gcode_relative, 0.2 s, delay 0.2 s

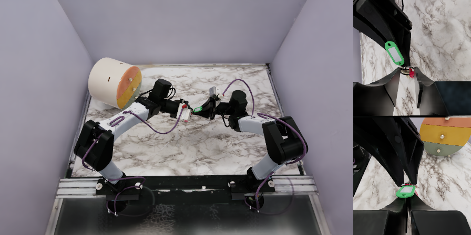R 298 -50 188, 8 100 -1, 100 -8 -2, 2. L 288 -24 196, -4 -91 -41, -83 26 -49, 29. Camera -173 44 954, 50 -1 -87, -2 -100 0

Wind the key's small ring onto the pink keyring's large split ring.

T1 G91 G1 X0.5 Y-0.1 Z0.1 A0.0 B-0.1 C-0.2 S0.0
T2 G91 G1 X-1.5 Y-0.3 Z-0.9 A0.1 B0.2 C-0.4 S46.3
